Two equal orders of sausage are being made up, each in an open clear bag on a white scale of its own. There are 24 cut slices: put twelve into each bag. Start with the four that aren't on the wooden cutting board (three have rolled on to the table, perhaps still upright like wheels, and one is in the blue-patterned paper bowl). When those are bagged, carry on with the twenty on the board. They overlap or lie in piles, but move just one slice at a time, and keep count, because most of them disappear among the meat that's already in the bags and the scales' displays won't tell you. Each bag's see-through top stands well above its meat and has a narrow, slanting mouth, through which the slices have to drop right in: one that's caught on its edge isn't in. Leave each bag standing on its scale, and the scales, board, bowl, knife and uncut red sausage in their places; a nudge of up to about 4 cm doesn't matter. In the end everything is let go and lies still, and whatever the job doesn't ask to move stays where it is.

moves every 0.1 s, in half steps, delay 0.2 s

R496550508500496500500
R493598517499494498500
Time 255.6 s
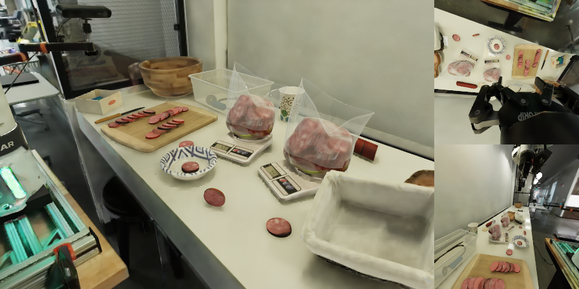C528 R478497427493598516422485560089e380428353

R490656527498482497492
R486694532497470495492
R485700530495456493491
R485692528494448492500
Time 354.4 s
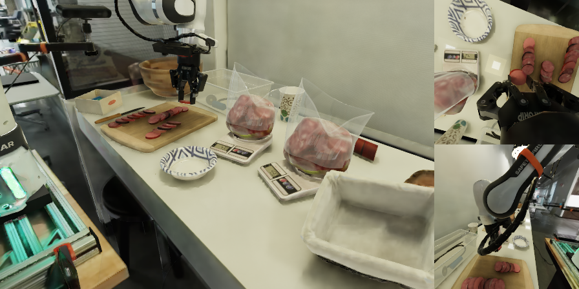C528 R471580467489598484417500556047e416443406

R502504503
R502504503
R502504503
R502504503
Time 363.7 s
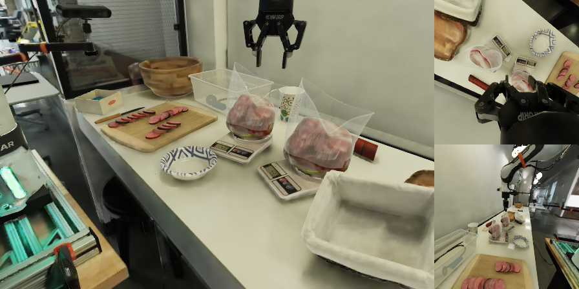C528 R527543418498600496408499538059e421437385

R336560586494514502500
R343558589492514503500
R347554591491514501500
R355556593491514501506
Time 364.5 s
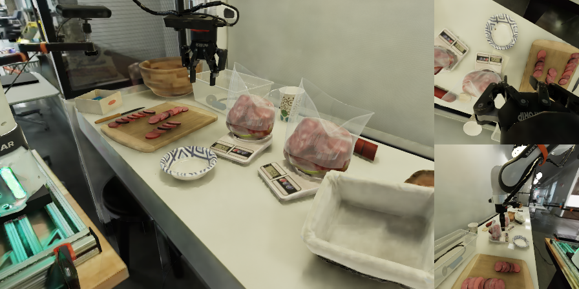C528 R484561450492599489413498548065e411434391

R390610594491512501500
R400612590492512503500
R409610589494512502500
R440598564497510502500
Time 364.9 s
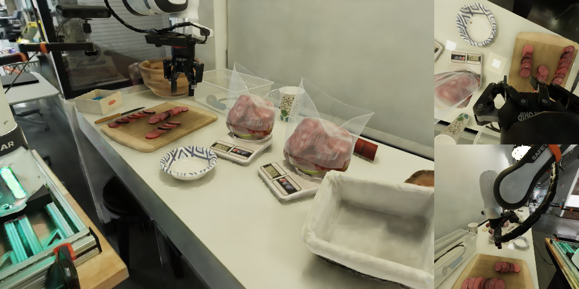C528 R466575465491599485414500552067e411438400

R467590540498508501500
R495550511500506503500
R513516491500506503500
R512494489501506502500
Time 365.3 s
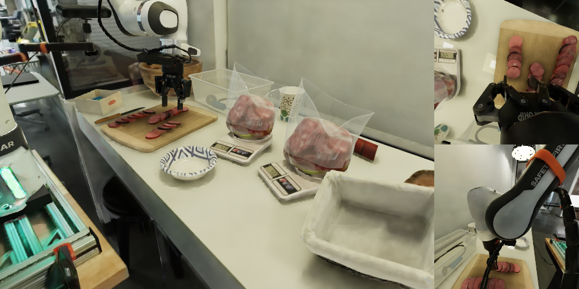C528 R457588474491598484415501553067e413445410

R507486493
R497488492
R490490493
R490490493
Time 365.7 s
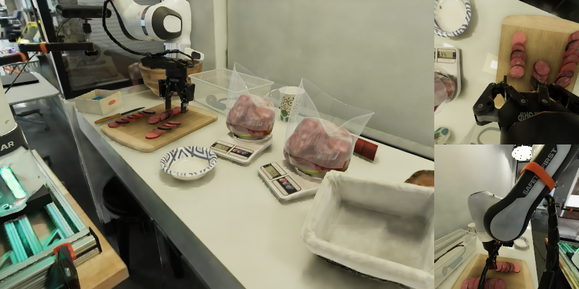C528 R460591474491598484416501555067e415447412

R490490493
R490490493
R489492491
R490494490
R490496490
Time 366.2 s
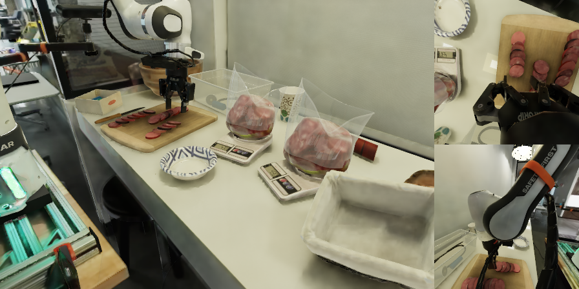C528 R460591474490598484417501556067e415446412

R493498490
R495500493
hold
hold
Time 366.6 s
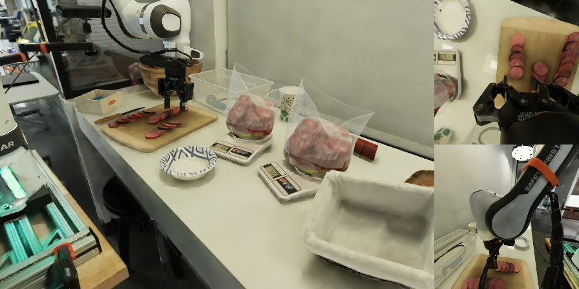C528 R459590473490598484417500556067e414445411

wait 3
R500518500
R499534498
R498550497
R499562498
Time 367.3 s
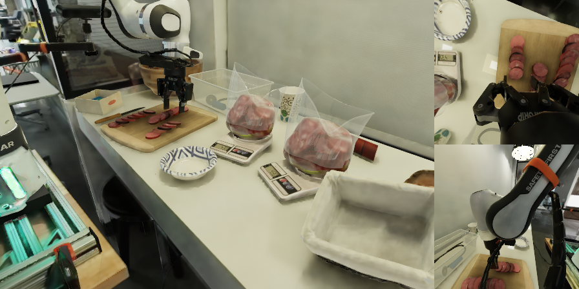C528 R458590472489598484417500556067e414446411

R502562503
R506558508
R506546513
R508536514
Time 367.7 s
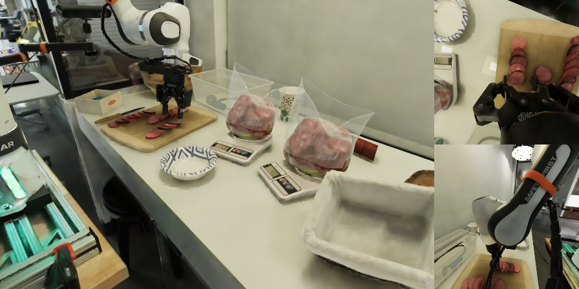C528 R457595470488598483417500556067e415447413

R509526516
R509520516
R509516516
R509516516
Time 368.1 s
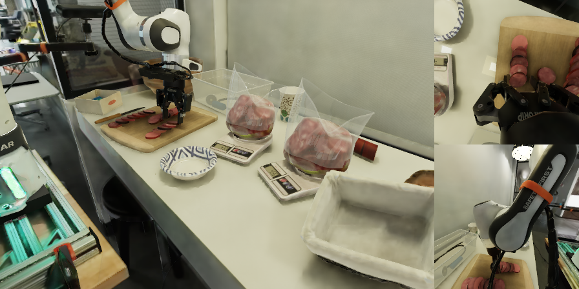C528 R457599470488598482417500556067e416449414

R509516516
R509516516
R508516514
R505512511
R506508508
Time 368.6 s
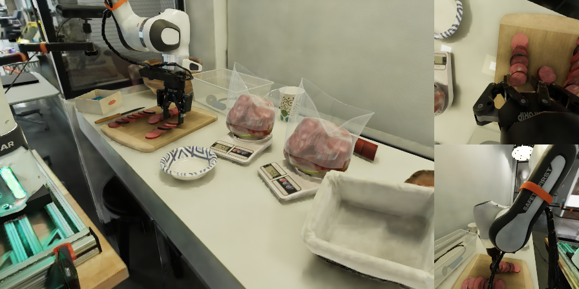C528 R457599470489598483417500556067e416449415

R505502507
R502500503
hold
hold
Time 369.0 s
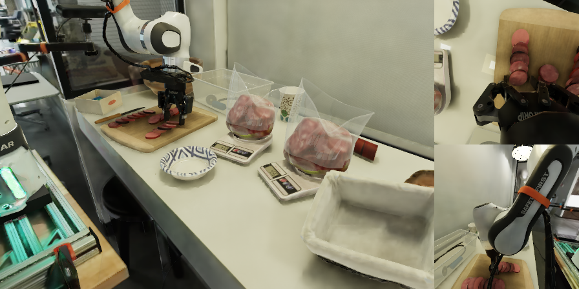C528 R458601472489598484417500556067e417451416

hold
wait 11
R499498498498500501460
R499498498498500501460
R499482498498500501460
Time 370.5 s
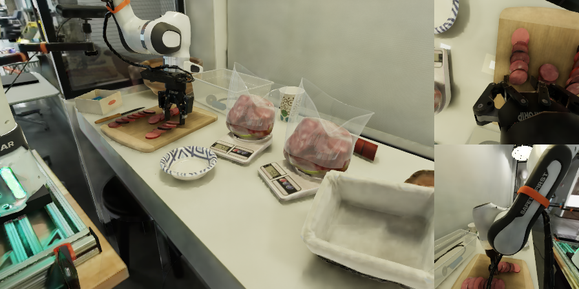C528 R458601472489598484417500555065e417451416

R499464498500500500460
R512428489500500500460
R525396480500500500460
R546388461500500500460
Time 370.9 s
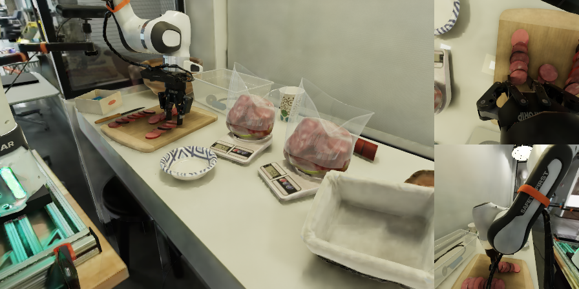C528 R458600472489598484417500556048e417450415

R564392442
R559420441
R545448446
R522474462
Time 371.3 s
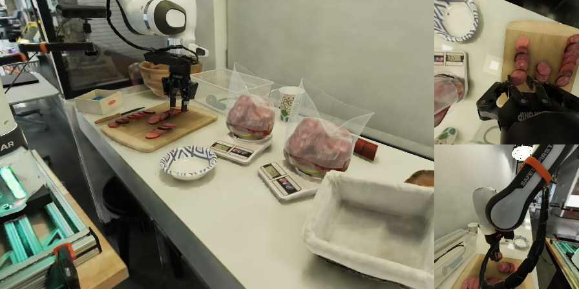C528 R463587470488598485418499557048e415444409

R507488475496496498490
R500494486496494498490
R501496487498494497490
R502494489498494497490
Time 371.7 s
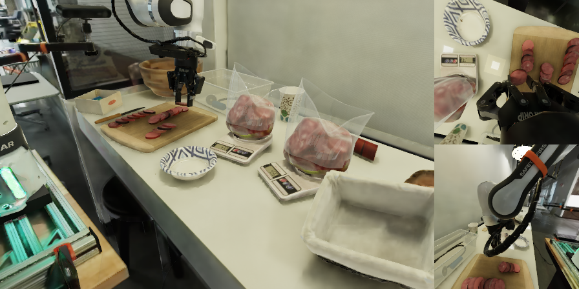C528 R469581465488598485418498557048e415442404

R502494489498496497490
R500494490
R500494493
R501494494
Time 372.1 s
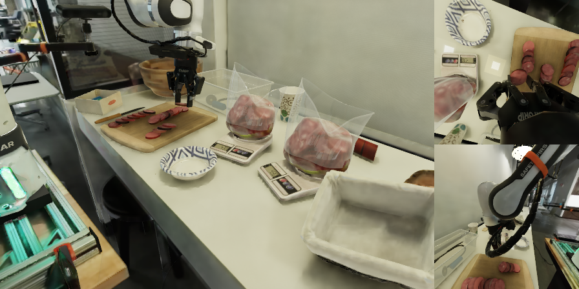C528 R468581464488598484417499556048e415442404

R500496497
hold
hold
hold
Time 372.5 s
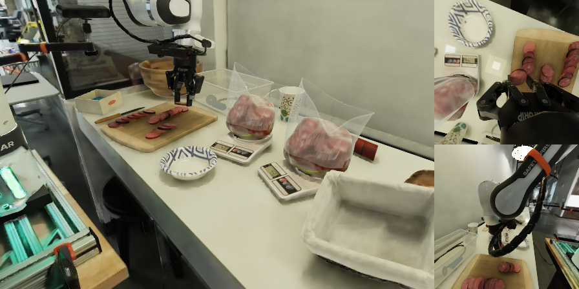C528 R468580463489598484417500555048e414441404

R501504502
R502504503
R502502503
R502502503
R502502503
R502502503
R502502503
R502502503
R502502503
R502502503
R502502503
R502502503
R516484450
R528466397503500500490
R544442337507500503490
R550422296512498504490
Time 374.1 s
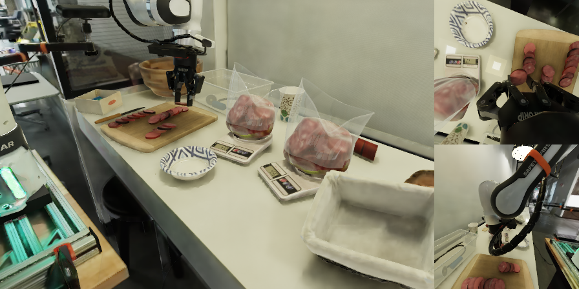C528 R469580462489598484417500556048e414441403

R553410294518498505490
R549408306522498507490
R553410333525498507490
R557414352524498510490
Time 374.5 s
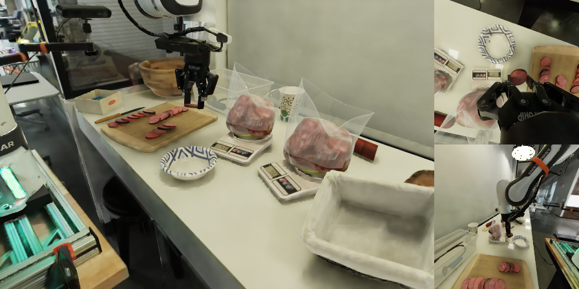C528 R481572434488598487419498559048e412434389

R570418374525498512490
R585420388526498513490
R608418407526498513490
R627418420526498513490
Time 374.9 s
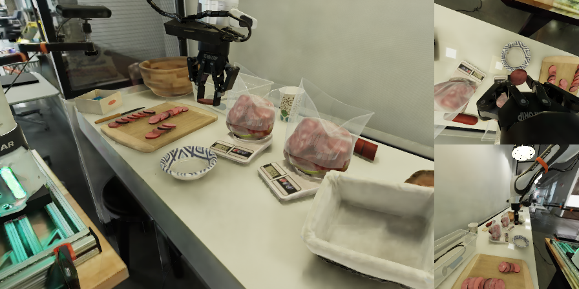C528 R493560410486599497420490560048e409430377

R647422438525498512490
R661430450522496511490
R674440465517494510490
R681448475514494510490
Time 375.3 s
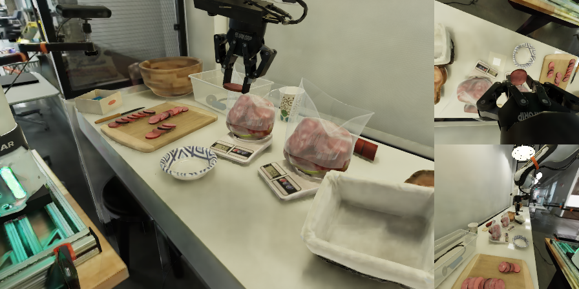C528 R510547395483598509423481560048e414432375

R690460488510492510490
R695472495507492507490
R693502506505490507490
R687520515505490504490
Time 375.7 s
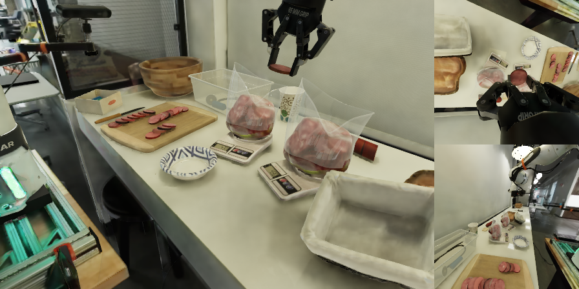C528 R531537389481597515424476560048e428439378

R657516521506488498490
R650518532506486488490
R639516541508486484490
R585546540508488487490
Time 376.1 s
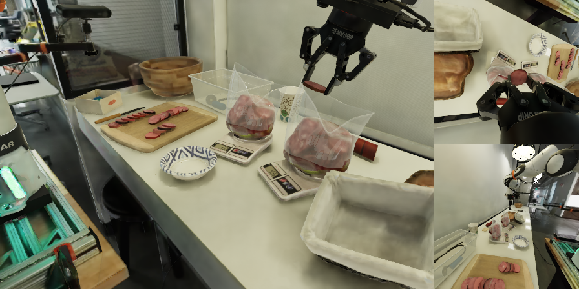C528 R548546386472595514428469562048e450459380

R532596529508492497490
R495620523507496500490
R477618526509498499490
R471582528509496499490
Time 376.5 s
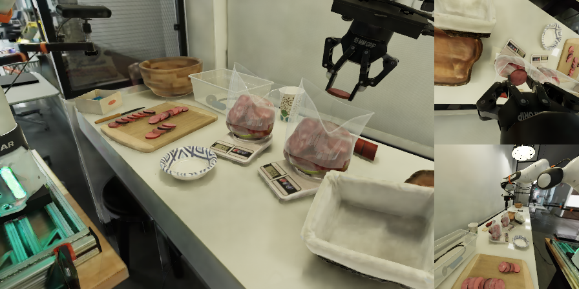C528 R562554390477597512423474559048e459474380

R469548529512496499490
R479508522512496499490
R488482514512496499490
R489480508512496499514
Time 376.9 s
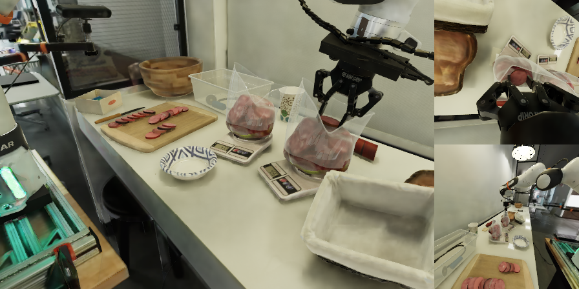C528 R560568392477597511423475559048e459476383

R490486507512496499512
R489490508512496499512
R489494508510496500505
R489496508510496500500
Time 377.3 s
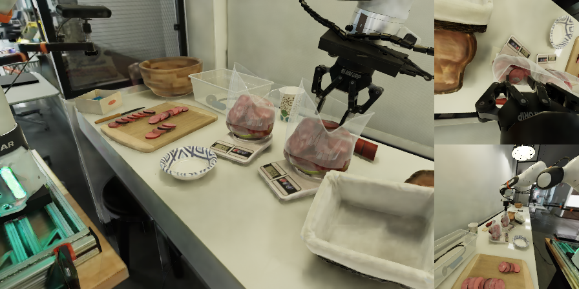C528 R560566393478597512423475559055e458474383

R489496508510496500500
R491496509510498500500
R495496506507498500500
R498496504
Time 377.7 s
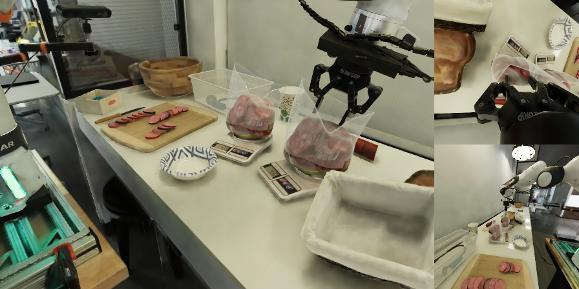C528 R559566393477596513423474558060e458474383

hold
hold
hold
R503502500
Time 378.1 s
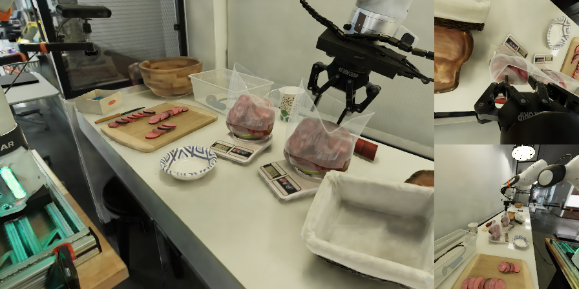C528 R558565394477596516422472556060e457472383

hold
hold
hold
hold
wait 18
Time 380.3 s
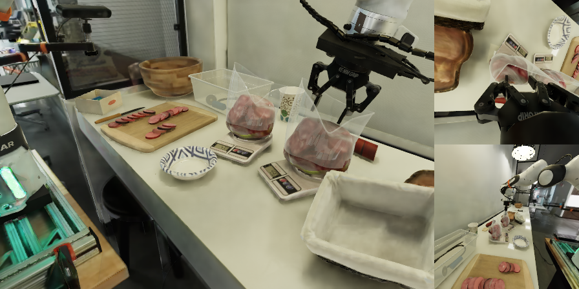C528 R559565394477596516422472556060e457472382

hold
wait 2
R511448488
R521398478
R504364478
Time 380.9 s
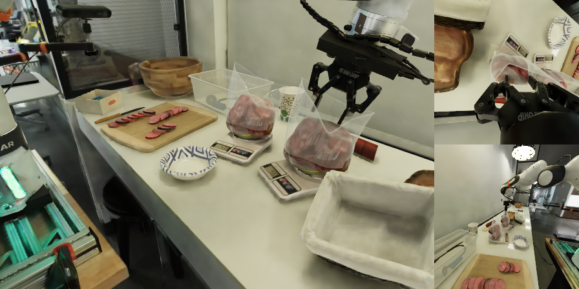C528 R559565394478596516422473556060e457472382

R483350480
R434394497
R414438510
R364478525
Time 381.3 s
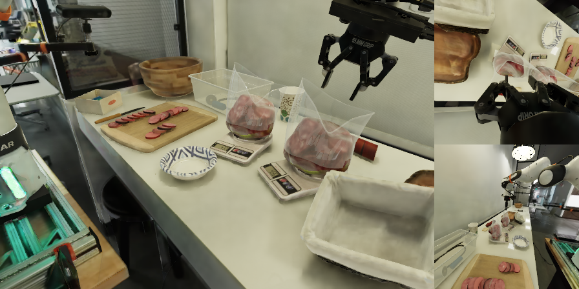C528 R562549391479596517422473556060e456470380

R371500522
R334514532497500502500
R357512523
R317516532497500500500
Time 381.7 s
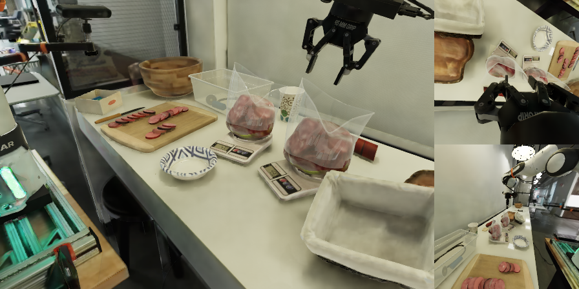C528 R551544394478596515422473556060e448458382

R300534543494500499500
R283554553492498496500
R278566566489498495500
R279572572489496495500
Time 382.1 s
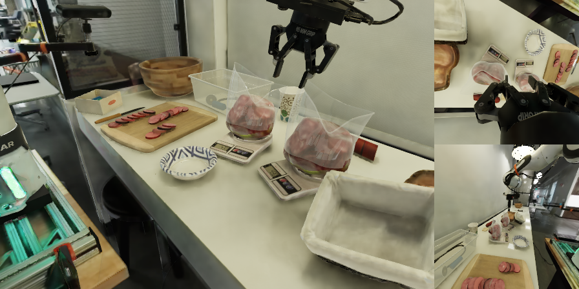C528 R534547400478597512422476557060e435445384

R287570579488496494500
R297566584487494492500
R311562589487494492500
R319560594487494492500
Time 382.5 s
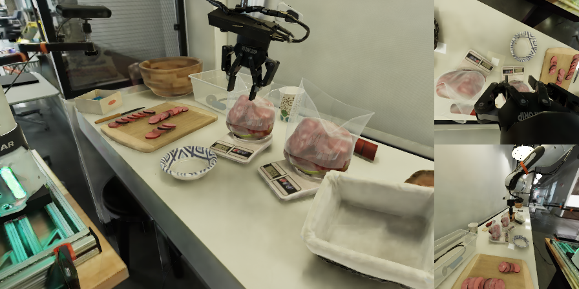C528 R508559413480598504421481558060e420436384

R333560600487496492505
R343560604486496490505
R356560609484496492505
R367560613484496492500
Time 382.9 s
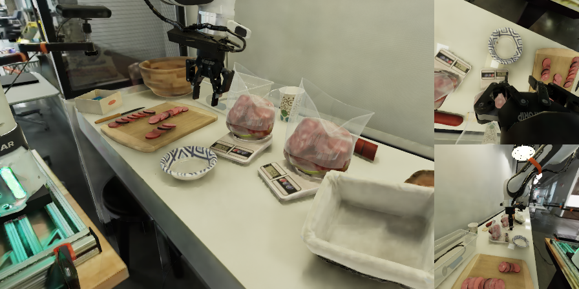C528 R488567428483598497419487557062e413433385

R381564619485496493500
R394570624487496495500
R410572622487496495500
R427572622489496495500
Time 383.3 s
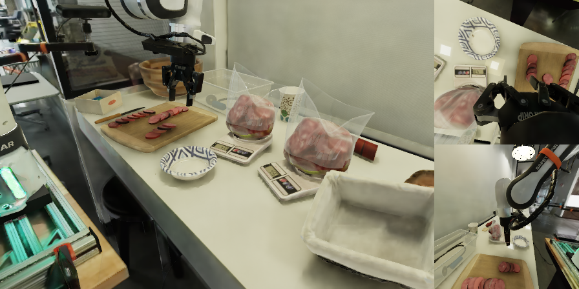C528 R466576451487599490418495557067e410435394

R453572592490498497500
R472572564493498497500
R498550514
R514526478
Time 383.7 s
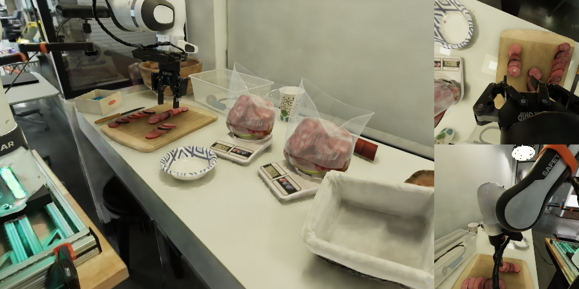C528 R454585470488598486417498556067e411441406

R514506468
R508494470
R501492477
R495492479
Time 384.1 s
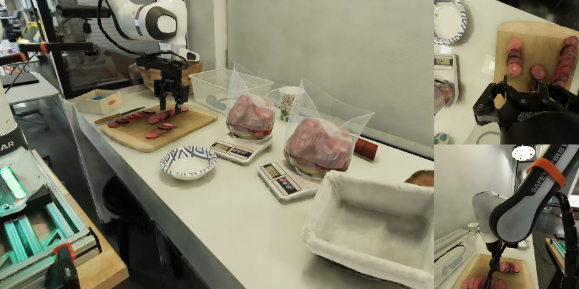C528 R456591471489598484418499557067e413445411

R493492480
R493494480
R492494481
R490494483
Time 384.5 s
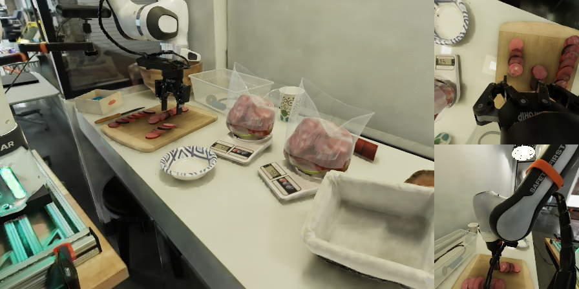C528 R457591471489598484418500557067e413445410

R491494484
R493494490
R497496495
hold
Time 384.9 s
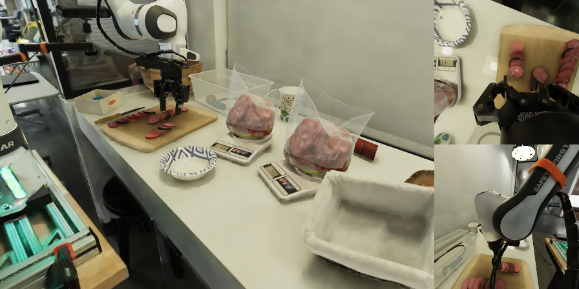C528 R456590469489598484417500556067e413444409

hold
R501504504
R502504503
R502504503
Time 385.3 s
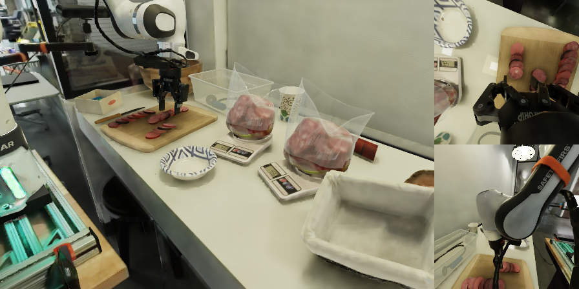C528 R455589468489598484417500555067e412443409

R502504503
R502504503
R502504503
R502504503
R502504503
R502504503
R502504503
R502504503
R502502503
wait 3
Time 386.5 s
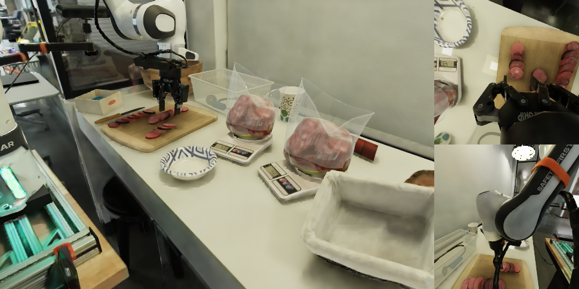C528 R455590468490598484417500555067e412443409

hold
hold
hold
hold
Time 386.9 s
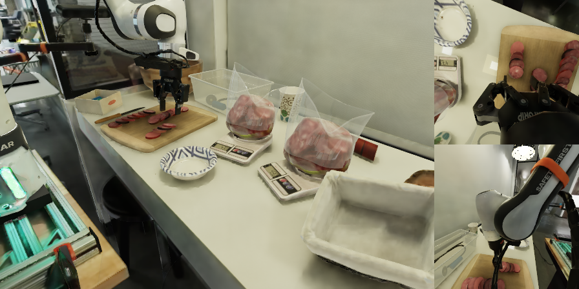C528 R456590468490598484417500555067e412444409

R495516496
R495534493
R494548492
R494556495
R495552496
R494542499
R497528502
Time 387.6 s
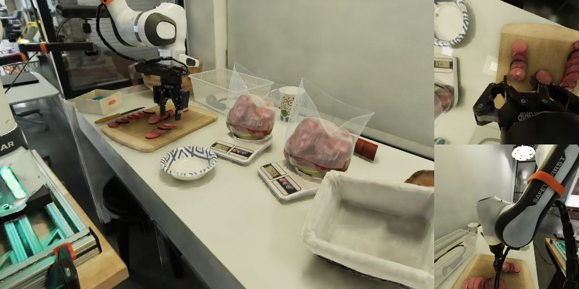C528 R455595467490598483416501555067e413445411

R496516505
R497506507
R497502507
R497500507
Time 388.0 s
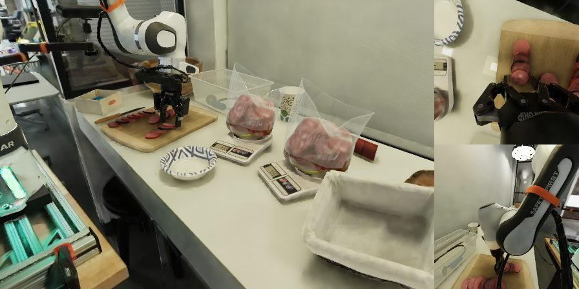C528 R455600466490598482416501555067e415448414

R496500505
R496500505
R495500503
R497500502
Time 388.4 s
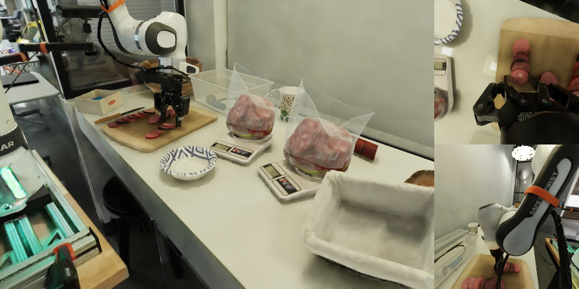C528 R455601467490598483417501555067e415448414

hold
hold
hold
hold
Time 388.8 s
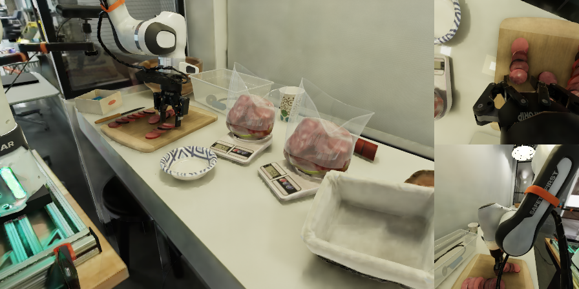C528 R455601467490598484417500555067e415448414

hold
hold
R497500500500500500460
R497500500500500500460
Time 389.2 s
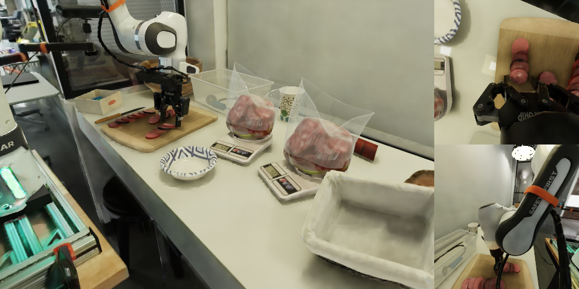C528 R455601467489598484417500555067e415448414

R499484498500500500460
R499466498500500500460
R512430489500500500460
R524394478500500500460
